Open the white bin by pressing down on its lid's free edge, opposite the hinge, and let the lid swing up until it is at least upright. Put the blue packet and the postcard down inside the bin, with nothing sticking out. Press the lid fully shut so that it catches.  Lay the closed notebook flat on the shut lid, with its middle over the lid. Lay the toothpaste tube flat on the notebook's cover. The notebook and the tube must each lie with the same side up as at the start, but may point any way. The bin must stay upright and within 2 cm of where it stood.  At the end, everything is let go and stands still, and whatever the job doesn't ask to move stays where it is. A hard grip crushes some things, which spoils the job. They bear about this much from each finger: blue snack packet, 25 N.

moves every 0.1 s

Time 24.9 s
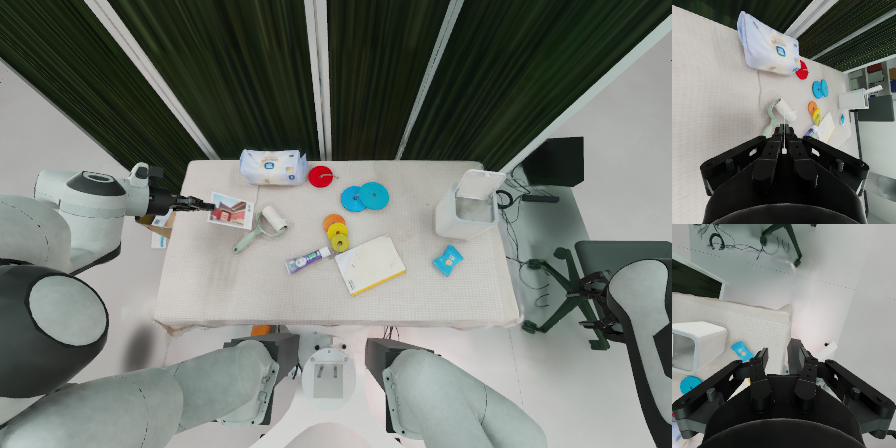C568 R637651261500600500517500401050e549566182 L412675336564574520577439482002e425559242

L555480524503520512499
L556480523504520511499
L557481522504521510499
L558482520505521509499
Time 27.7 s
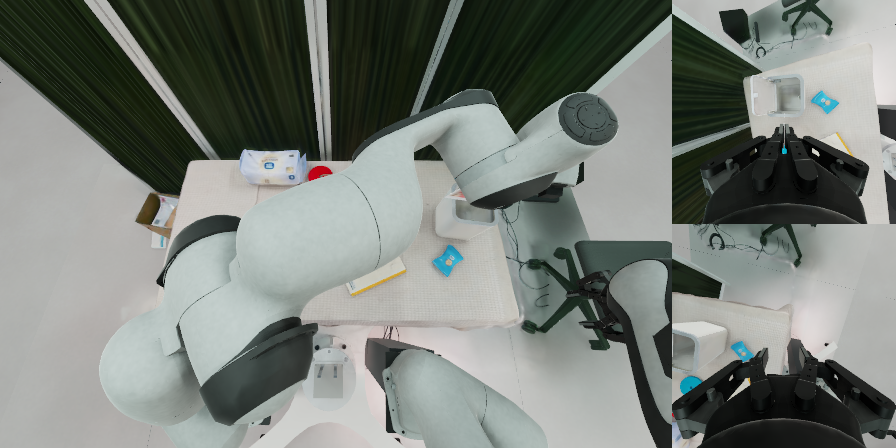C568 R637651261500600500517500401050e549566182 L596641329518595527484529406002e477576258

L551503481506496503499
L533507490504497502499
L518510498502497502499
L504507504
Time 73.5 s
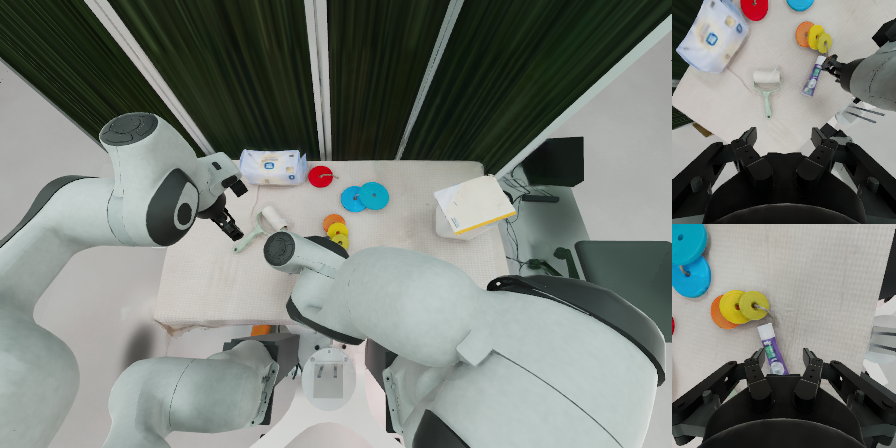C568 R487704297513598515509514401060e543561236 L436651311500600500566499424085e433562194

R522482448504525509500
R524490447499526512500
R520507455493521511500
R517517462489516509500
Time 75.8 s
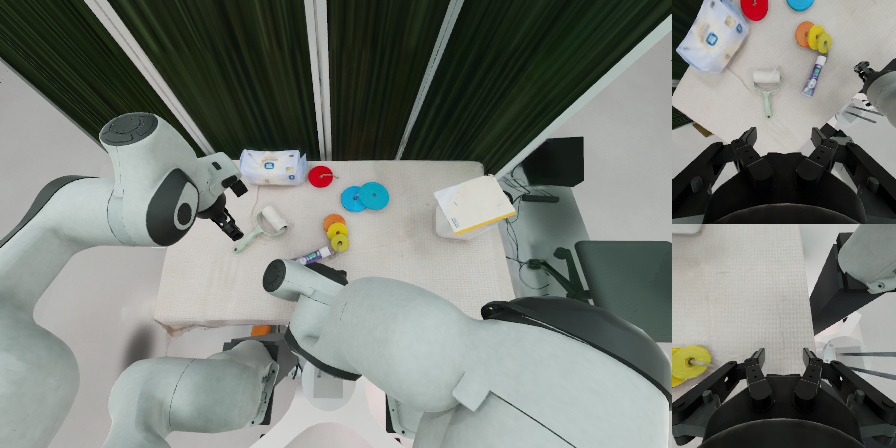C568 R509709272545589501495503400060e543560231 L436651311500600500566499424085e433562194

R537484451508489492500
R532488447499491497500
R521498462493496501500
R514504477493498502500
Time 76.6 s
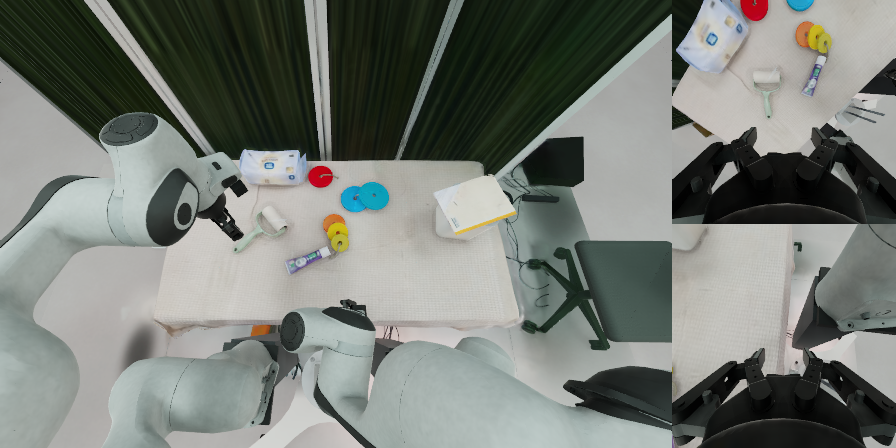C568 R521706253547588503507500400060e557557219 L436651311500600500566499424085e433562194

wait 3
R496499507
R493497513501499501500
R483500529500495504500
R476504540499493506500
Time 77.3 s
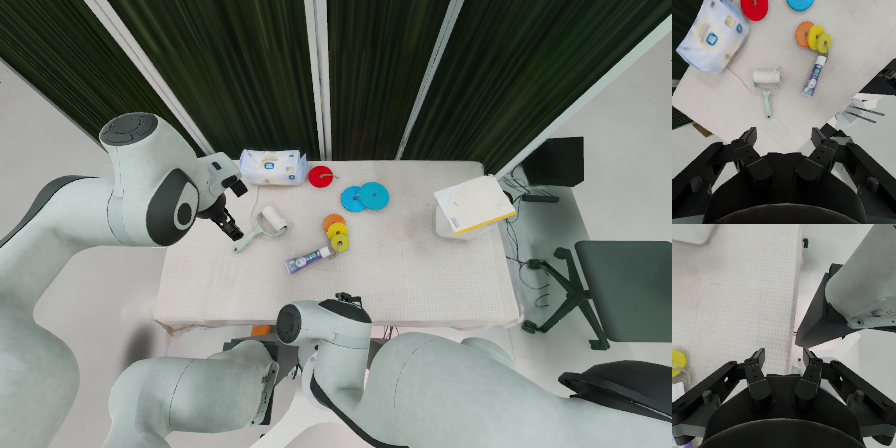C568 R516706260543590506512500401060e554557221 L436651311500600500566499424085e433562194

R470508551498492509500
R468509554497491509500
R468505555497490511500
R469503554496490512500
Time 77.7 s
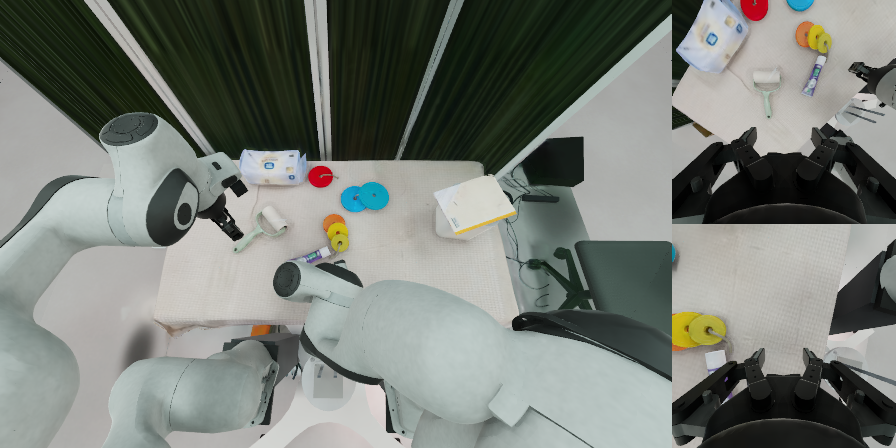C568 R503708282529596507526499403060e545559232 L436651311500600500566499424085e433562194

R468499554495491514500
R467497553494492515500
R468495547495493515500
R470495542495495514500
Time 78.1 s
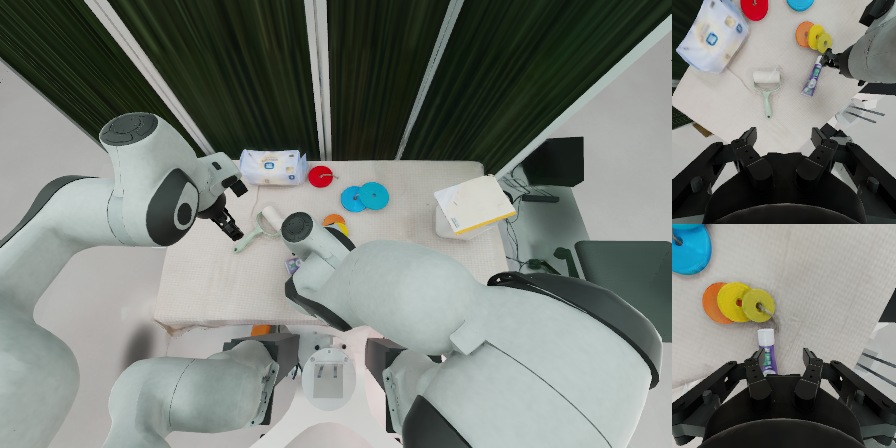C568 R490707303508600502536499407060e540563240 L436651311500600500566499424085e433562194

R479499525497497510500
R485502515498498506500
R494503502
R498501500
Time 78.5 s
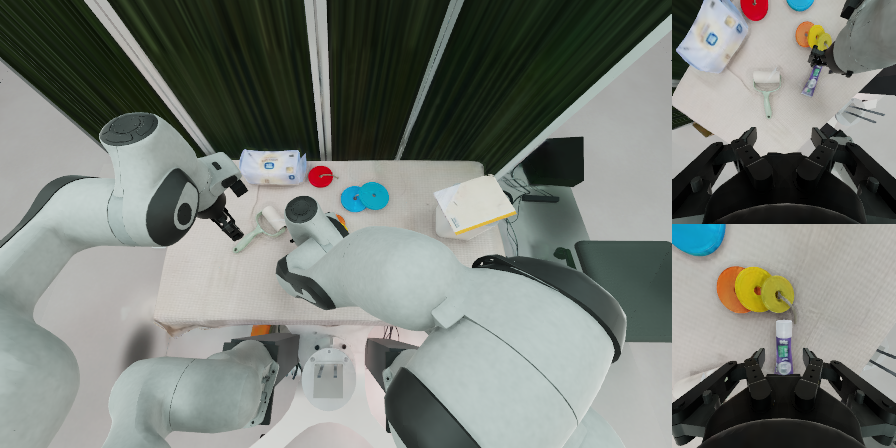C568 R485707309501600500539500408060e538565244 L436651311500600500566499424085e433562194

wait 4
R498505499
R497511499
R495520500500501500500
R495524500
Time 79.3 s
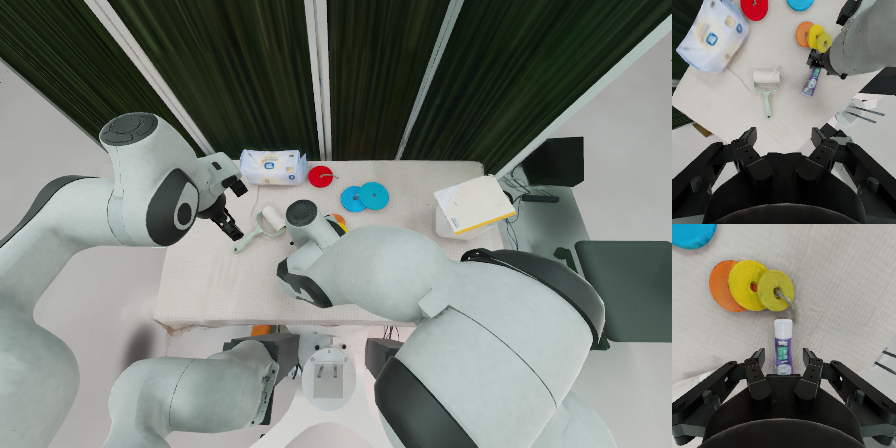C568 R484712308501600500538500408060e535566247 L436651311500600500566499424085e433562194

R496521501
R498516501
R499511501
R499510501
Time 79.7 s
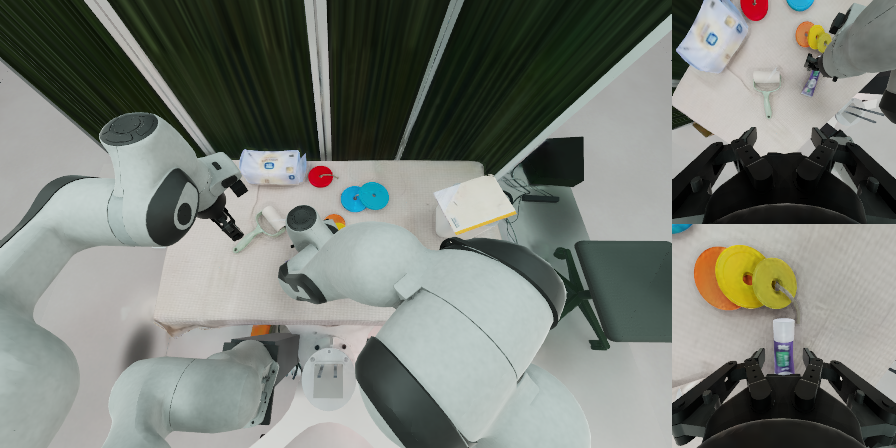C568 R484719308501600500538500408060e532569251 L436651311500600500566499424085e433562194

R499506501500501500460
R499502501500501500460
R499499501500500500460
R500500500500500500460
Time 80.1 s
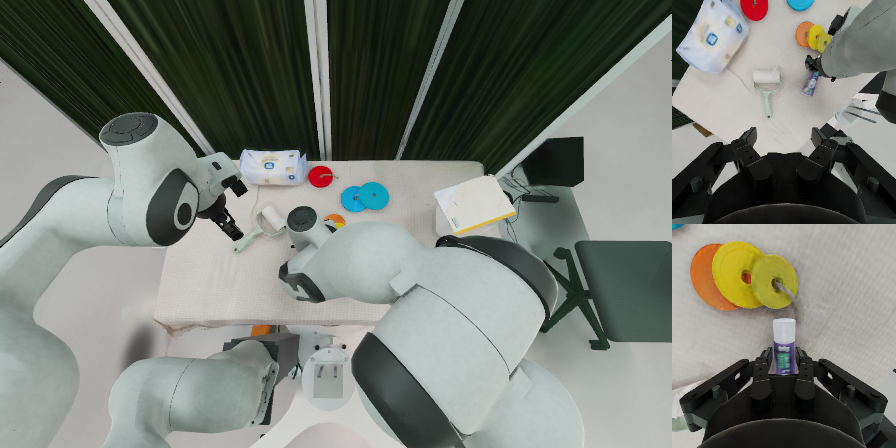C568 R483720309500600500538500407035e531570251 L436651311500600500566499424085e433562194

R500500500500500500463
R500500500500500500466
R500500500500500500466
R500500500500500500466
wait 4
R500490500
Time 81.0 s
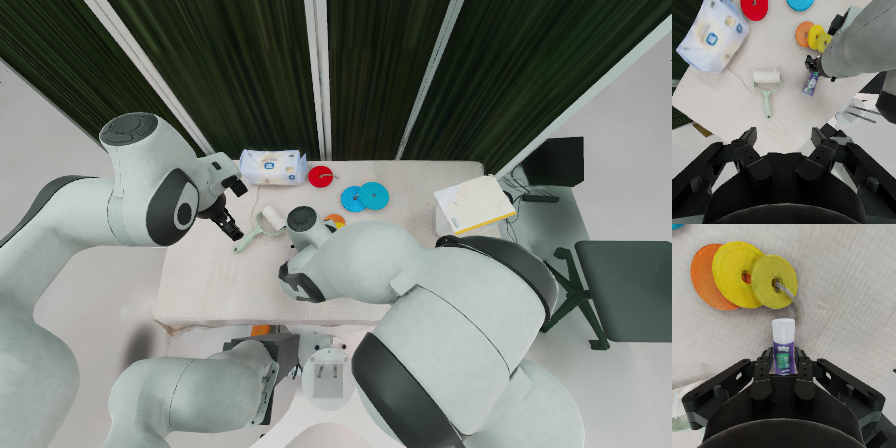C568 R483719309500600500538500407034e532570251 L436651311500600500566499424085e433562194

R500480500
R500472500
R501473499
R501487499
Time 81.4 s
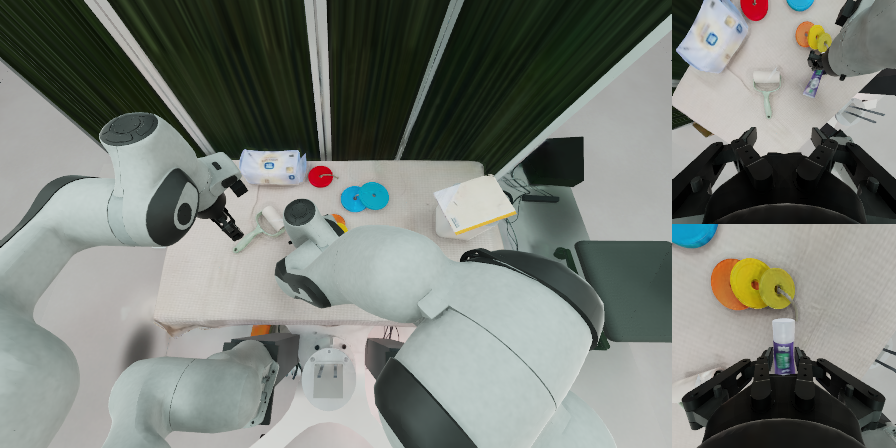C568 R483710308500600500538500407033e536566246 L436651311500600500566499424085e433562194

R500497500
R500502501
hold
hold
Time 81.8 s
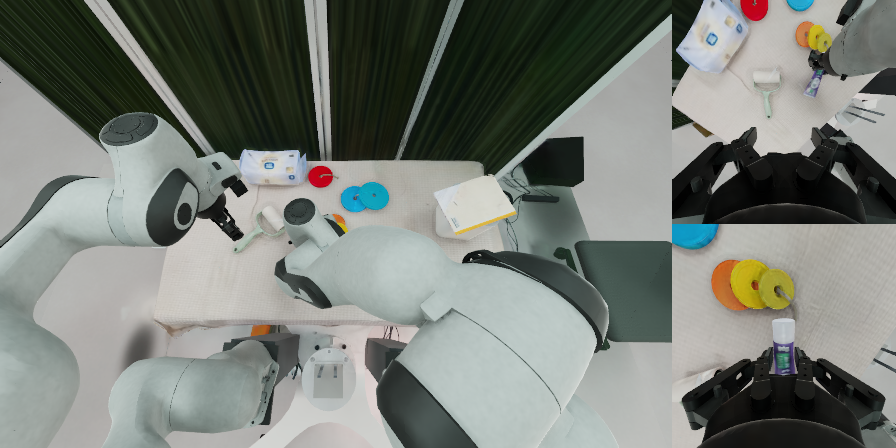C568 R483710308500600500538500407033e537565245 L436651311500600500566499424085e433562194

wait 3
R505493502
R509487503
R528476508499500501490
R542471512
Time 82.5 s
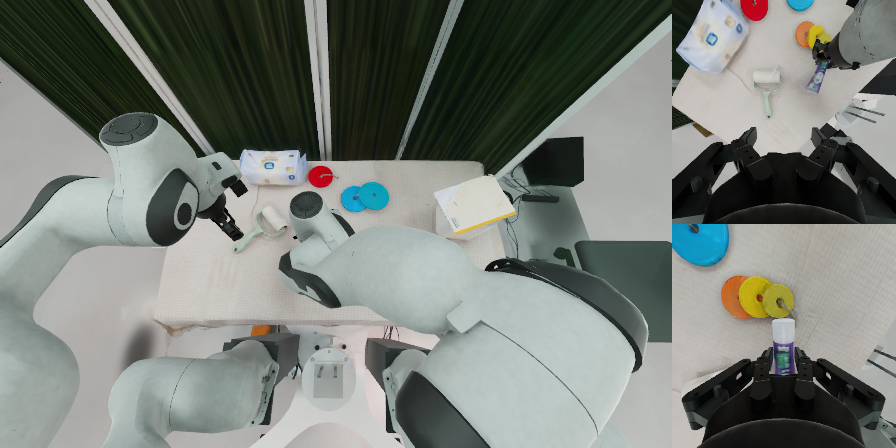C568 R490703311500600500537500407033e542563242 L436651311500600500566499424085e433562194

R556469516
R557471515
R556473514499500501490
R558473515
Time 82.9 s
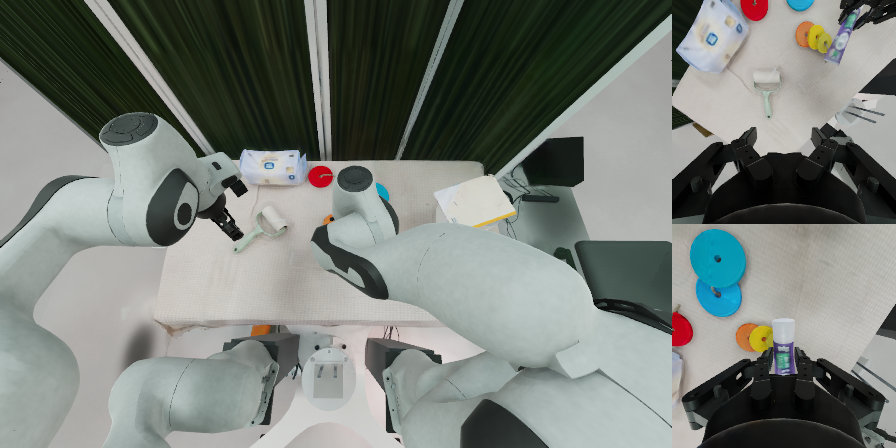C568 R514691319499600499537500407033e554558233 L436651311500600500566499424085e433562194

R559473514
R559474513
R559476513499500499490
R560476514
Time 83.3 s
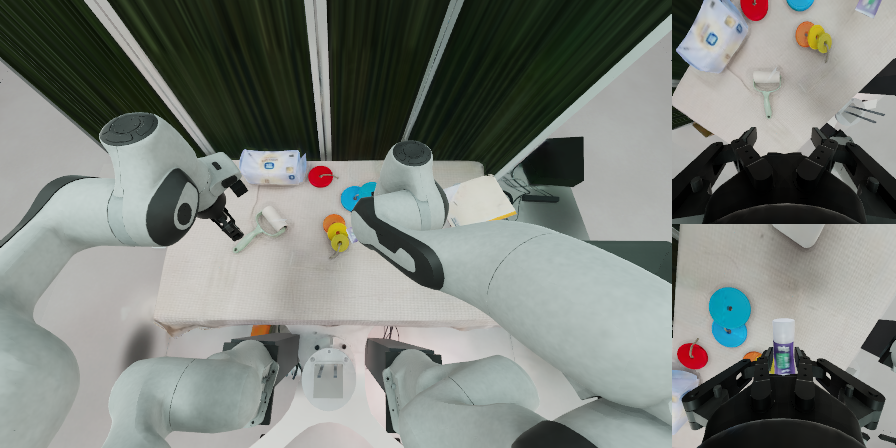C568 R539681325499600499536499407033e562557227 L436651311500600500566499424085e433562194

R560477514
R560478513
R561480513500500499490
R561481514
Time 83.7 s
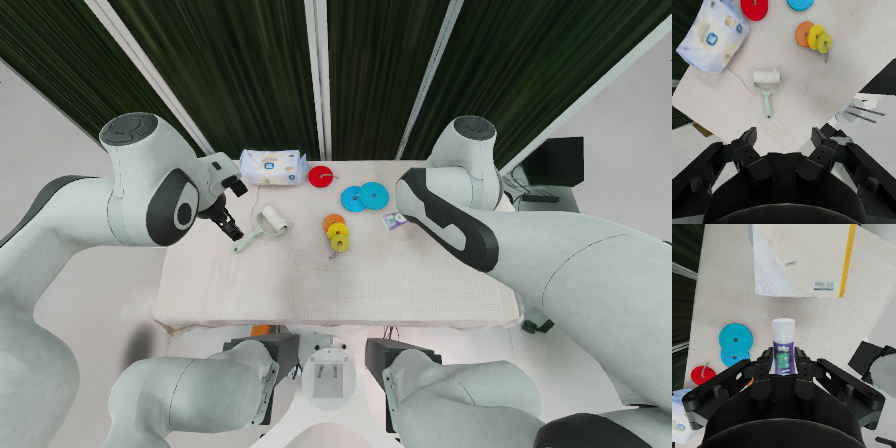C568 R565672331500600499536499407033e566557225 L436651311500600500566499424085e433562194

R561484514500501499490
R562487514
R563491514
R562493514
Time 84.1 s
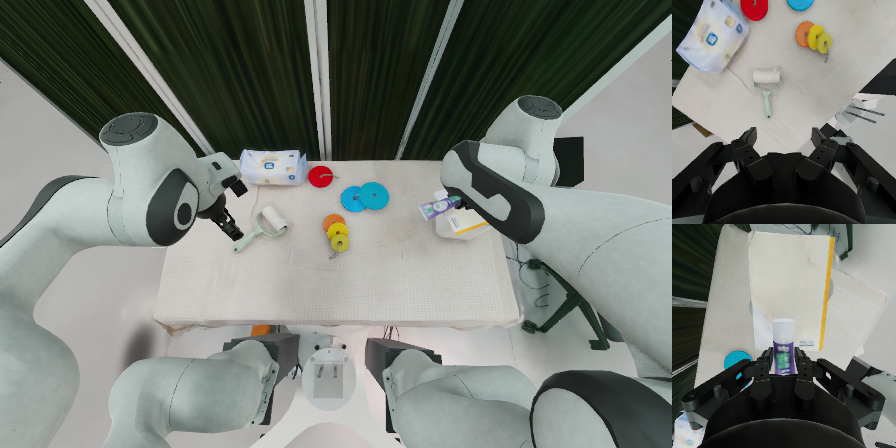C568 R592666337502600499534499406033e567558229 L436651311500600500566499424085e433562194

R560499515500500501490
R559503515
R542509511
R527512508500500501490
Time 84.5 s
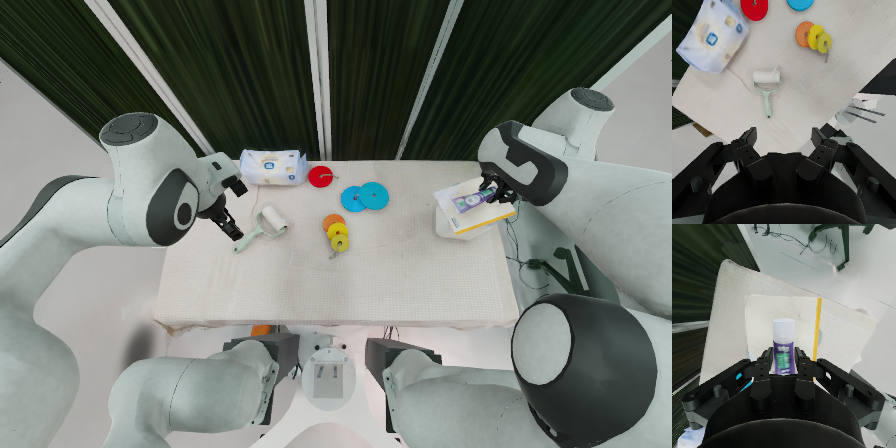C568 R613668341501600499534499406033e568560240 L436651311500600500566499424085e433562194

R507517505
R502520503
R499516501
R499510501
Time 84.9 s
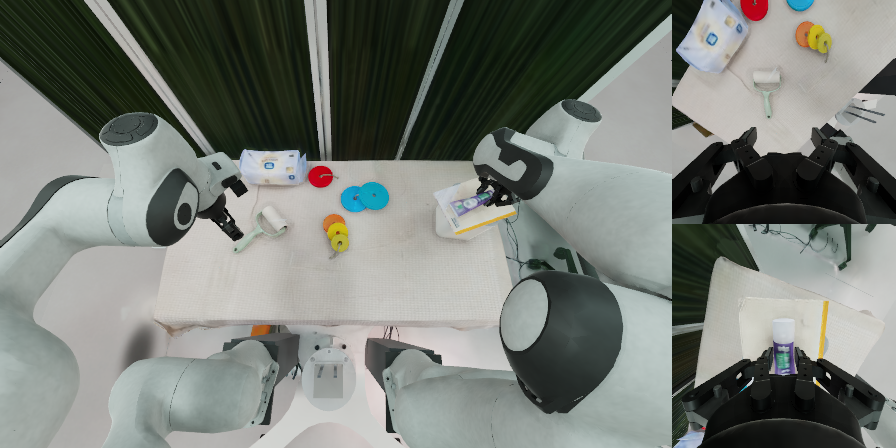C568 R615675342501600499534499406033e568562245 L436651311500600500566499424085e433562194

R499502501501500501519
R499501501501500501519
R499501501501500501519
R499501500500500501512
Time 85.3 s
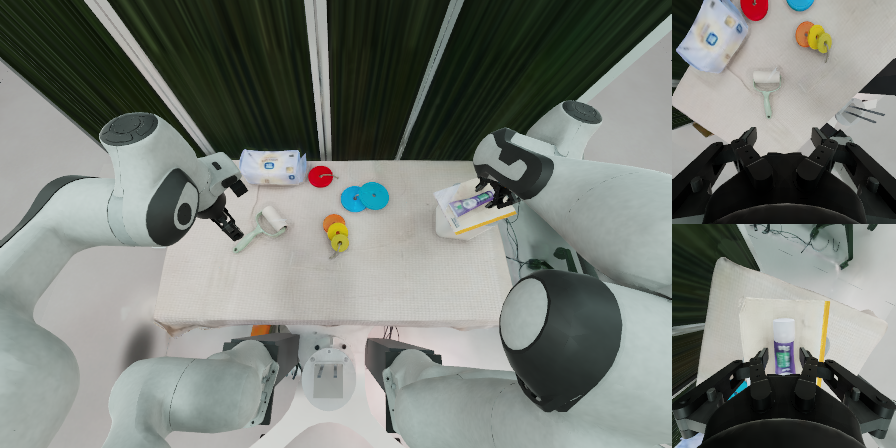C568 R615675342500600500533500406051e568562245 L436651311500600500566499424085e433562194

hold
hold
hold
hold
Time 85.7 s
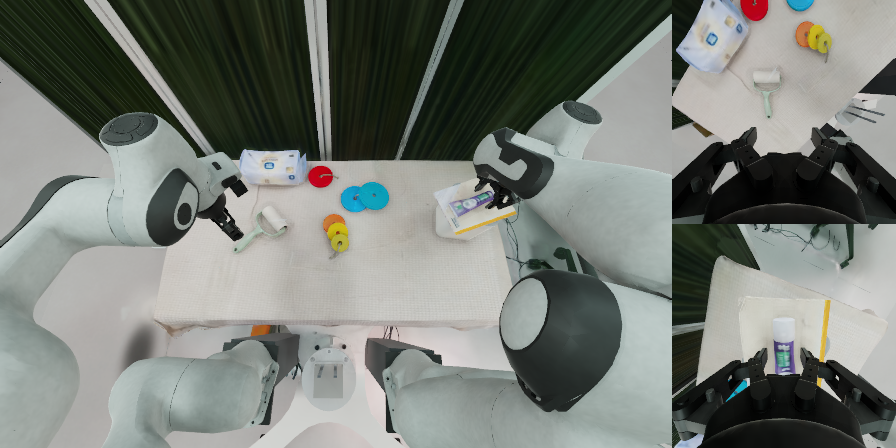C568 R615676342500600500534500406052e568562245 L436651311500600500566499424085e433562194

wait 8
R499493500
R499486500
R500474500
R500467499
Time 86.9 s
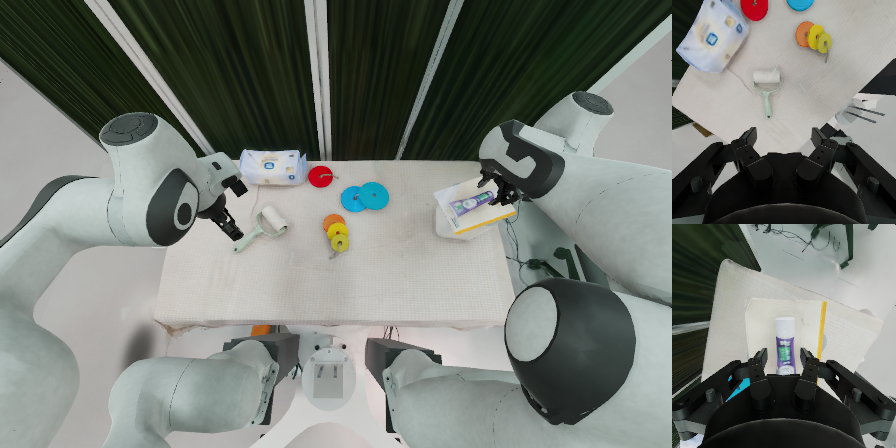C568 R614669343499600500534500406052e568561242 L436651311500600500566499424085e433562194

R499467495
R497471491
R490478475
R483481462
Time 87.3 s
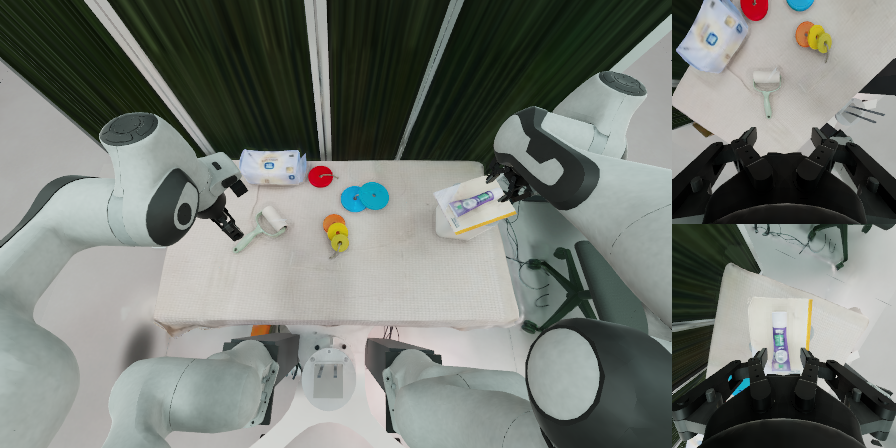C568 R612657337499600499534500406052e569559231 L436651311500600500566499424085e433562194

R478484452
R480485453
R487491466
R492495479
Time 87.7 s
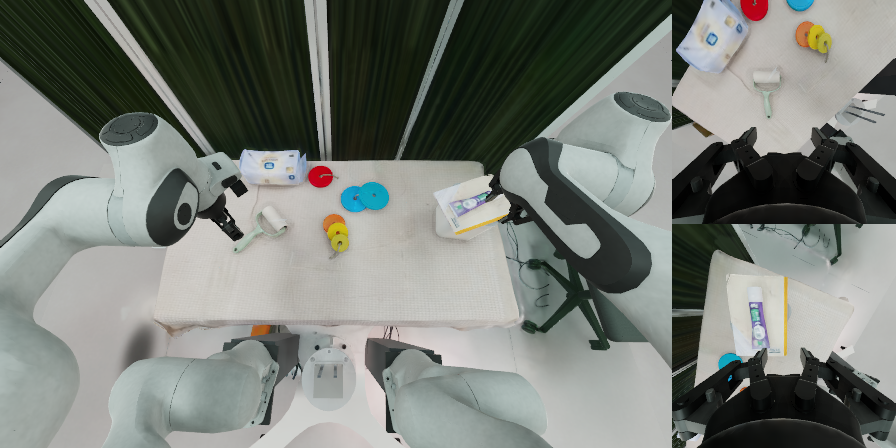C568 R605652321499600500534500406052e571557210 L436651311500600500566499424085e433562194

R497499493
R499501498
hold
hold
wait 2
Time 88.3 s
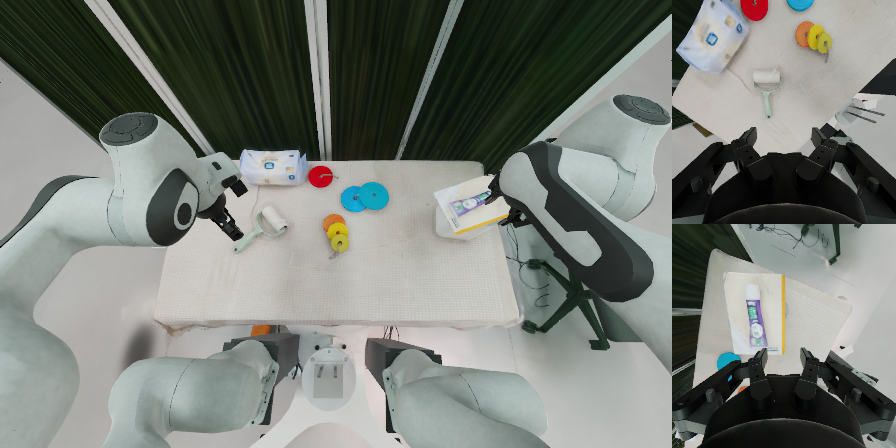C568 R605652320500600500534500406052e571558209 L436651311500600500566499424085e433562194

hold
hold
hold
hold
